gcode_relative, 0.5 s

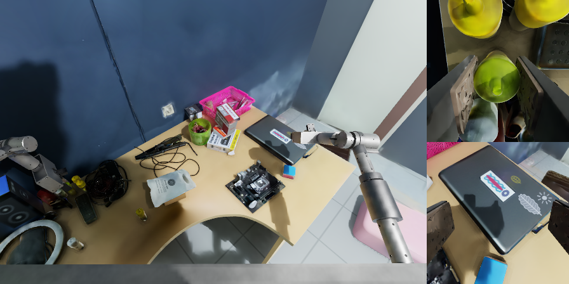R 727 -397 216, 73 0 -68, 0 -100 0, 78. L 567 660 67, 10 -12 -99, -75 -66 0, 28. Base. Camera 83 -1 862, 69 0 -73, 0 -100 0

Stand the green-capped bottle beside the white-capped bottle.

T2 G91 G1 X0.2 Y-2.8 Z39.8 A-0.1 B-0.1 C-0.4 S18.7
